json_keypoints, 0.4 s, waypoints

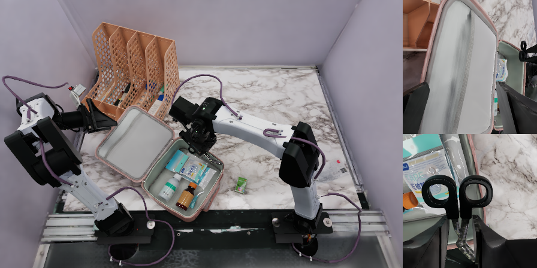R 233 37 129, 18 13 -98, 71 -70 3, 25. L 326 367 165, 46 -78 -42, -28 -58 77, 79. Camera -114 44 854, 49 -1 -87, -1 -100 0
{"right": {"points": [211.6, 21.7, 245.7, 216.6, 53.0, 127.8, 248.7, 21.2, 129.4]}, "left": {"points": [269.9, 460.4, 215.1, 311.8, 338.1, 203.1, 339.5, 395.0, 127.3]}}

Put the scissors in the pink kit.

{"right": {"points": [205.8, 80.2, 207.0, 215.2, 118.2, 93.1, 232.6, 108.3, 93.0]}, "left": {"points": [269.6, 460.4, 215.1, 311.6, 338.2, 203.3, 339.3, 394.8, 127.6]}}
